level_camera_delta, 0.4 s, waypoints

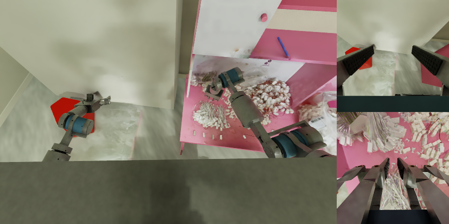R 253 852 535, 18 91 37, 90 1 -44, 21. L -401 782 502, -2 69 73, 100 0 3, 92. Base. Camera 886, -2 89 46, 100 2 0

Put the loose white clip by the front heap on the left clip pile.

R502514502501501500502 L500500500500500500499
